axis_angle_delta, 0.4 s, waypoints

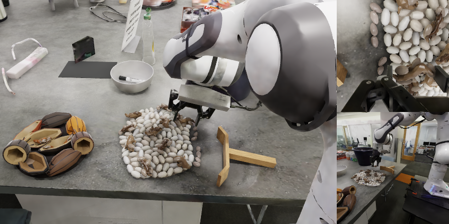R 564 138 95, 2 22 -98, 9 97 22, 66. Camera -124 199 717, 76 -1 -65, 0 -100 1

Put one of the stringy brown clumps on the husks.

position: -2.7 13.4 2.3; rotation: -0.50 -0.11 0.86 7.6; gripper: 6.6
